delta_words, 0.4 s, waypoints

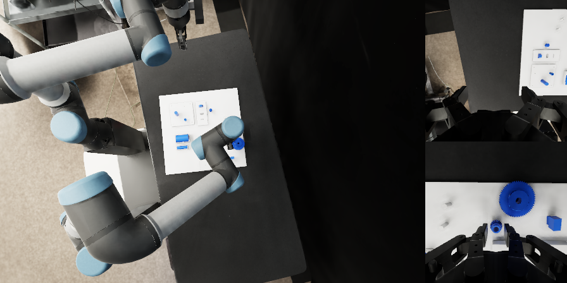R 69 1035 123, 0 100 0, 11 0 -99, 28. L -108 780 461, 0 100 0, 10 0 -100, 85. Camera 1081, 0 100 10, 100 0 0

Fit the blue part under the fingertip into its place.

R left 1 down 6 tipaway 0 open 1 L left 1 tipaway 0 open 1
